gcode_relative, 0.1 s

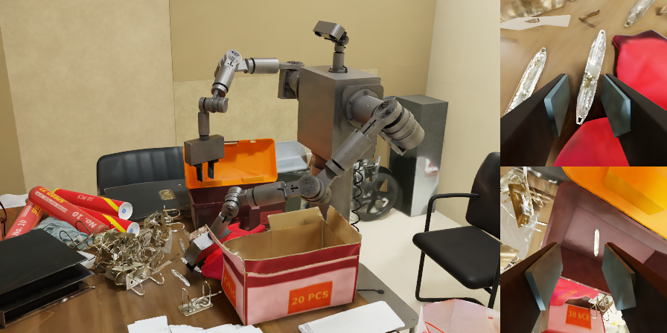R 458 -161 203, 0 0 -100, -94 -33 0, 41. L 585 151 21, 31 -44 -84, -82 -57 0, 33. Camera 942 1680 934, -32 -88 -34, -94 34 0

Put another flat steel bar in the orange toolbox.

T1 G91 G1 X0.0 Y0.0 Z0.0 A0.0 B0.0 C0.0 S39.2
T2 G91 G1 X-0.2 Y0.1 Z-0.9
